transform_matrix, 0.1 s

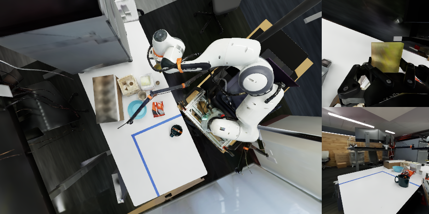R 633 -23 201, -3 3 -100, -100 1 3, 76. Camera 377 223 1081, 3 -2 -100, -70 -71 0
matrix: -0.012 -0.999 -0.031 0.633 -0.999 0.011 0.033 -0.023 -0.033 0.031 -0.999 0.201; gripper: 0.076

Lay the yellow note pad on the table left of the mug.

matrix: -0.013 -0.999 -0.031 0.628 -0.999 0.011 0.035 -0.022 -0.035 0.031 -0.999 0.217; gripper: 0.036
